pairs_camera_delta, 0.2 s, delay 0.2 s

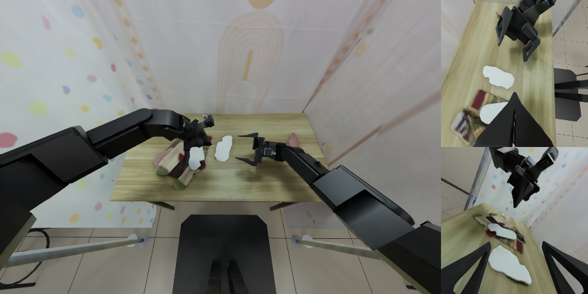R 78 1 580, -99 -11 0, 11 -99 -7, 87. L -45 -12 531, 65 34 68, 10 85 -52, 0. Base. Camera 629, 0 -50 -87

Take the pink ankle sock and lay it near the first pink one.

R: position x=-6 y=-1 z=+1 rotation rx=+1.5 ry=-1.4 rz=-1.5 grip=+1 | L: position x=+2 y=+0 z=+0 rotation rx=-0.1 ry=+0.6 rz=+0.5 | base forward=+0 left=+0 turn_left=+0.0
